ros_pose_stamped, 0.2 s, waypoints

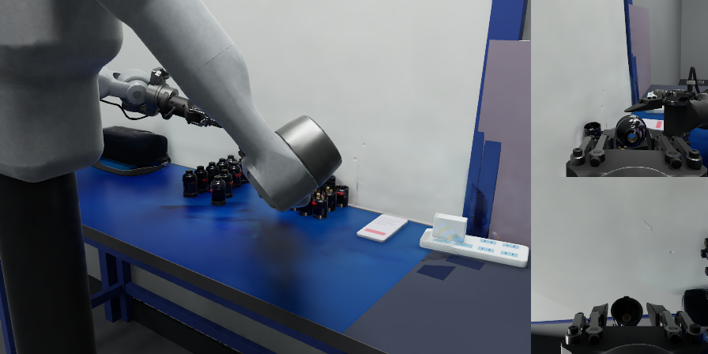R 546 -3 206, 57 80 20, 1 24 -97, 51. L 543 13 210, 27 -93 -23, -96 -26 -7, 39. Camera -461 -743 475, 79 52 -31, 55 -83 0
right_pose: {position: {x: 0.5463, y: -0.0028, z: 0.2055}, orientation: {x: -0.587, y: 0.231, z: -0.189, w: 0.752}}
right_gripper: {position: 0.0506}
left_pose: {position: {x: 0.5433, y: 0.0127, z: 0.2102}, orientation: {x: 0.611, y: -0.494, z: 0.509, w: 0.352}}
left_gripper: {position: 0.0386}

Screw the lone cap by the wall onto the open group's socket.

right_pose: {position: {x: 0.5424, y: -0.0077, z: 0.2037}, orientation: {x: -0.590, y: 0.233, z: -0.194, w: 0.749}}
right_gripper: {position: 0.0519}
left_pose: {position: {x: 0.5376, y: 0.0309, z: 0.2172}, orientation: {x: 0.627, y: -0.477, z: 0.505, w: 0.354}}
left_gripper: {position: 0.0277}
